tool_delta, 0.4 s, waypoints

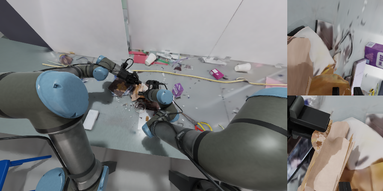R -5 706 415, -37 76 53, 92 37 11, 0. L -33 671 484, 81 56 -16, 58 -81 11, 19. Camera 764, 0 87 49, 100 0 0

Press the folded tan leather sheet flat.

R500482508500500500500 L499498482500500500510
